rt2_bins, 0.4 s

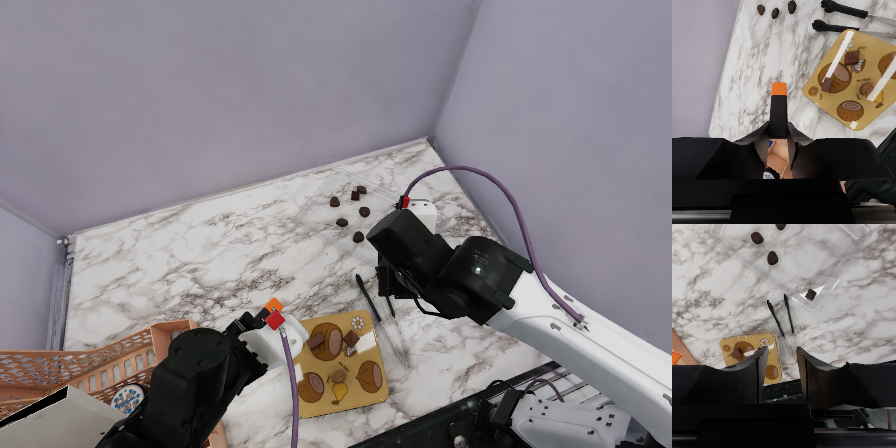R 294 -187 209, 55 -11 -83, -29 -95 -7, 44. L 281 88 223, 60 -48 -64, -80 -40 -44, 28. Camera 125 -10 756, 50 -17 -85, -34 -94 -1

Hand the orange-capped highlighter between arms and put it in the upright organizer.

0 127 126 128 127 128 130 125 116 164 129 176 155 129 255
